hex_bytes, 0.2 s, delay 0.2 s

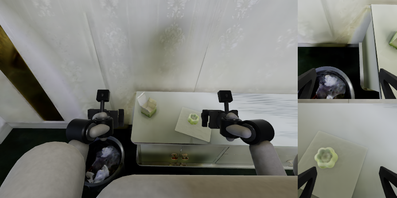R 276 500 386, 0 67 75, 100 0 -1, 89. L -163 498 389, 1 66 75, 100 -1 -1, 89. Base. Camera 1044, 0 72 70, 100 0 0

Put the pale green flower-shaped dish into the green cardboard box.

80080080080080080003080080080080080080002F881807800
